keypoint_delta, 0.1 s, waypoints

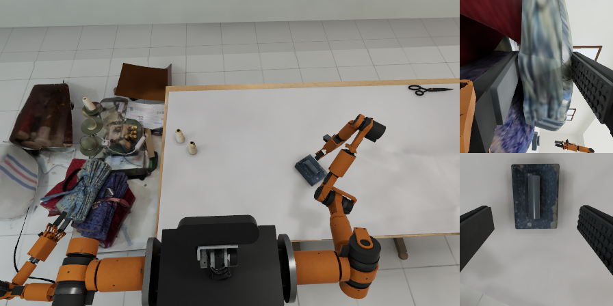R 436 1142 614, -7 99 12, 83 0 56, 71. L -714 1231 347, 36 9 93, 4 -100 8, 44. Camera 1359, 0 88 48, 100 -1 0

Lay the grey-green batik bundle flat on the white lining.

R500500500496500498504500503 L501483499497542496501454503
